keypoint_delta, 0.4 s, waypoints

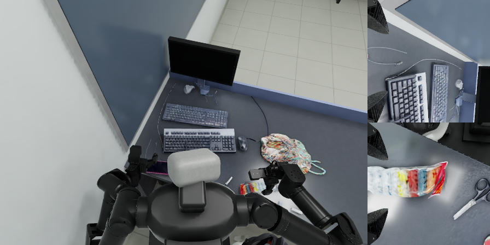R 409 1245 395, -10 99 3, -11 -4 99, 81. L -220 1118 541, 11 58 81, 99 0 -13, 92. Camera 1302, -1 84 55, 100 1 0

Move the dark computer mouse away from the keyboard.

R477487575562506530475492508
